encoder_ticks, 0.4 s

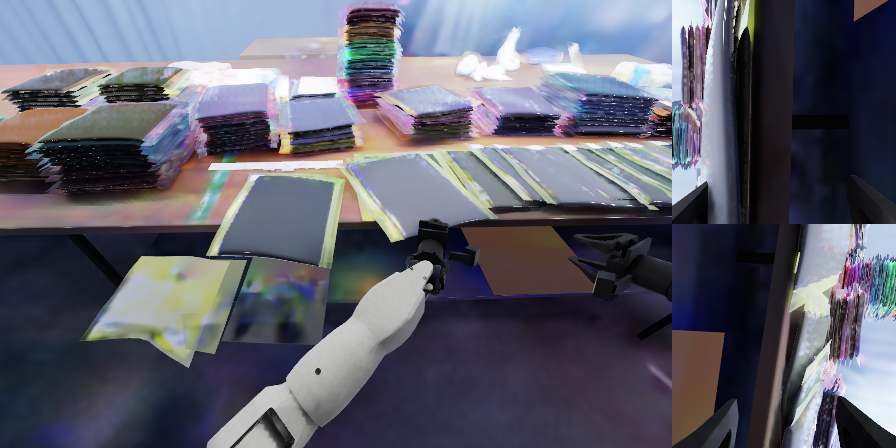R joints 19 -48 -24 110 32 24 33, 551 -459 67, 85 40 -34, 31 15 94, 54. L joints 28 3 -49 -87 -65 30 26, 676 -199 -7, 88 -39 -27, -31 -3 -95, 73. Torso joints -374. Base. Head 0 44. Camera 158 56 513, 73 1 -68, 0 -100 -2
2268,1497,1775,3302,2413,2325,2418,54,2363,2086,1491,1056,1311,2387,2344,73,-374,0,0,2048,2048,2547

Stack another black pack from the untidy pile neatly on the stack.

2268,1497,1775,3302,2413,2325,2418,54,2356,2074,1469,1097,1233,2427,2196,26,-374,0,0,2048,2048,2546
